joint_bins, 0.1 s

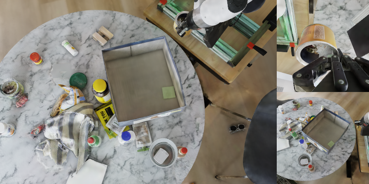R joints 12 -61 9 -173 -18 108 107, 238 -16 251, 5 -41 -91, 100 10 1, 6. Camera 752 231 1223, -20 -18 -96, -68 74 0

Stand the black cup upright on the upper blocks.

114 140 119 130 117 140 123 0
